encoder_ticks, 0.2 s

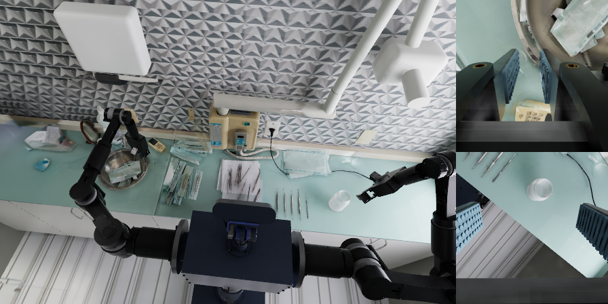R joints 52 0 -108 103 125 -20, 292 -491 402, 27 -1 -96, 64 -74 19, 84. L joints 0 39 -53 93 -89 18, 533 555 94, 2 5 -100, 34 94 5, 21. Camera -196 30 1298, 56 4 -83, 10 -100 2
2643,2046,818,3216,3466,1819,84,2048,2488,1446,3105,1032,2253,21

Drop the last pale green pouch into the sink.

2643,2046,818,3216,3466,1819,84,2078,2514,1404,3105,1055,2121,23
